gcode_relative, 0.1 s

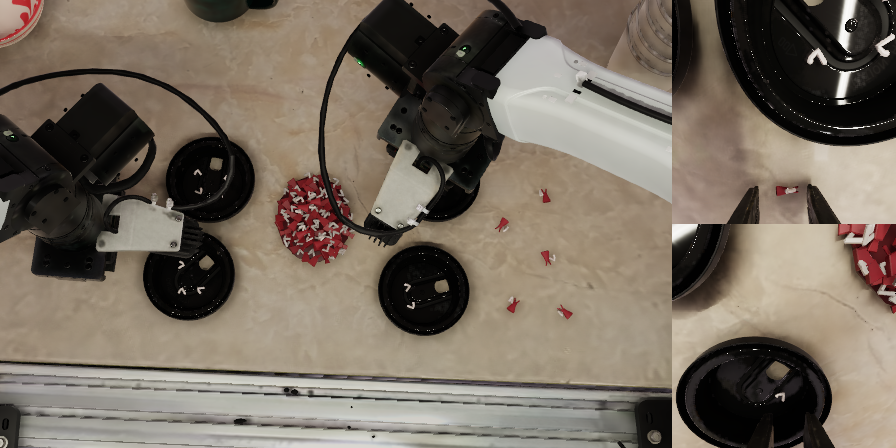R 272 -100 38, 4 4 -100, 53 85 6, 20. L 195 228 20, 2 -1 -100, -100 9 -2, 32. Camera 1 6 860, 24 -2 -97, -1 -100 1

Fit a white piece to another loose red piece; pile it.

T1 G91 G1 X0.5 Y-0.1 Z-1.9 A-0.2 B0.2 C0.0 S20.3
T2 G91 G1 X0.0 Y0.0 Z0.0 A0.0 B0.0 C0.0 S32.2
